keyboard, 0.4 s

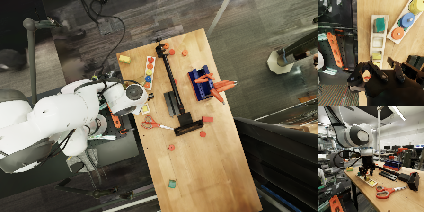R -100 1035 95, 1 100 0, 94 -1 35, 54. Camera 1072, 0 100 6, 100 1 0

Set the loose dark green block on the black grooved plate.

> d20 r3 s56 q7
